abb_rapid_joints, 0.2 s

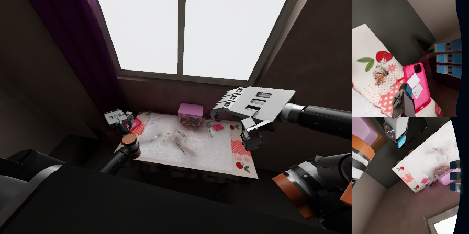R joints 166 -110 44 113 24 -105 -166, 425 -161 366, 8 -45 -89, -96 -27 5, 141, tips -102 -34 149, -164 -200 127, -135 -219 125, -105 -236 123. L joints -96 -94 -76 77 -91 65 -87, 579 487 58, -7 7 -100, 16 99 6, 92, tips -102 51 143, -128 160 144, -99 176 142, -67 185 140. Torso joints 506. Base. Head 12 46. Camera 126 13 709, 68 15 -72, 22 -98 0
T_ROB_R: MoveAbsJ [165.5,-109.8,44.3,113.3,23.9,-105.0,-165.6], vmax, fine, tool0;
T_ROB_R: g_MoveTo 141.4;
T_ROB_R: Set_thumb [-102.4,-33.8,149.5];
T_ROB_R: Set_index [-163.8,-200.2,126.9];
T_ROB_R: Set_middle [-134.7,-218.9,124.8];
T_ROB_R: Set_ring [-105.1,-236.4,123.0];
T_ROB_L: MoveAbsJ [-96.2,-93.7,-76.1,76.5,-90.8,65.0,-87.2], vmax, fine, tool0;
T_ROB_L: g_MoveTo 91.6;
T_ROB_L: Set_thumb [-102.1,50.5,142.9];
T_ROB_L: Set_index [-127.8,160.3,143.7];
T_ROB_L: Set_middle [-99.0,175.8,142.4];
T_ROB_L: Set_ring [-66.8,185.0,139.6];
Set_torso [506.3];
Set_base [0.0,0.0,0.0];
Set_head [12.0,45.8];

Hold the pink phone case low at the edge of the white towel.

T_ROB_R: g_MoveTo 141.5;
T_ROB_R: Set_thumb [-101.6,-33.7,149.5];
T_ROB_R: Set_ring [-104.7,-235.8,123.4];
T_ROB_L: MoveAbsJ [-96.3,-93.5,-76.0,74.9,-90.3,65.0,-88.9], vmax, fine, tool0;
T_ROB_L: g_MoveTo 95.3;
T_ROB_L: Set_thumb [-102.1,50.6,142.9];
T_ROB_L: Set_index [-127.6,160.0,143.8];
T_ROB_L: Set_middle [-98.8,175.6,142.4];
T_ROB_L: Set_ring [-66.7,184.7,139.6];
Set_base [-0.2,0.3,0.0];
Set_head [11.8,45.7];
